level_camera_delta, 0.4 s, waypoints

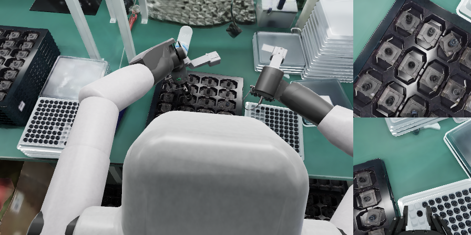R 312 796 576, 22 88 42, 89 0 -47, 31. L 43 866 623, 21 97 9, 38 0 -92, 13. Camera 903, 0 85 52, 100 0 0

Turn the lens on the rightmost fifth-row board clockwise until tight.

R500500500500500500501 L498502500499524502518
